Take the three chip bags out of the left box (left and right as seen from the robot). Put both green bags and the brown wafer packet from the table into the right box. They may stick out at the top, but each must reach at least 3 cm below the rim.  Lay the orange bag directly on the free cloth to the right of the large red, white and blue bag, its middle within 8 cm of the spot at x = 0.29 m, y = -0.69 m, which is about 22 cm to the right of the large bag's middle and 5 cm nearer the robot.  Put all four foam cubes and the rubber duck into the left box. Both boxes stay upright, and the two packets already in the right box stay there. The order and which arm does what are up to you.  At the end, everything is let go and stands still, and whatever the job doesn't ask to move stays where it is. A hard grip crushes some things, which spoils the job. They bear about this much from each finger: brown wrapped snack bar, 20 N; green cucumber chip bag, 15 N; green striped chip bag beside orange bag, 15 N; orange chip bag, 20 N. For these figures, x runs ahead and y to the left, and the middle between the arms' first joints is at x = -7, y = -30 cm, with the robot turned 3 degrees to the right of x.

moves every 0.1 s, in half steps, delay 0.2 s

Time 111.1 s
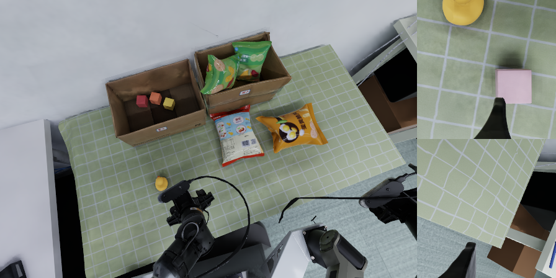C575 R619628257536571560543430557100 L485667245483594530586500550063

L493502494
L495500497
hold
hold
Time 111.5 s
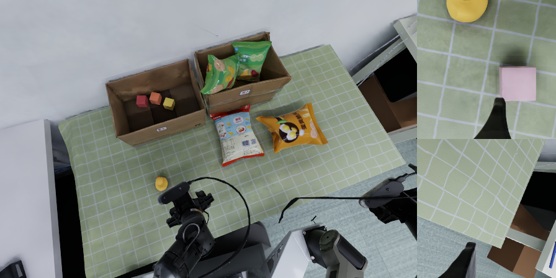C575 R619628257536571560543430557100 L484668244482594529586501551063

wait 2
L493528502
L484558504500498500500
L484576506
L488588513501498498495
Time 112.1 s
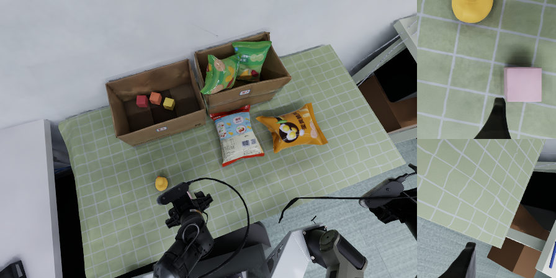C575 R619628257536571560543430557100 L483669243480594528586503551063

L489590520501498496495
L492586523
L495558517501498496493
L499530510501500498495
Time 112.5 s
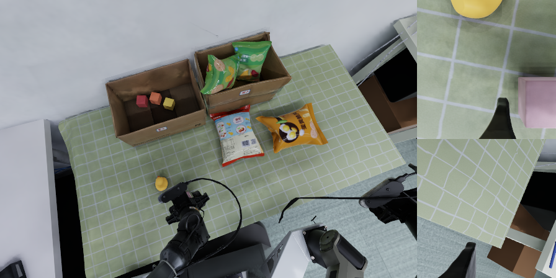C575 R619628257536571560543430557100 L481682244480594528586503551058

L501514504499500498490
L499510502499500498490
L499510502499500498490
L499512502499498498490
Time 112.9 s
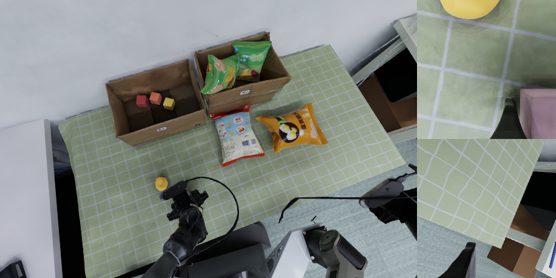C575 R619628257536571560543430557100 L480687246481594529586502551047

L499510502498500499490
L499506502500500500490
L500472500500500500490
L500440500500500500495
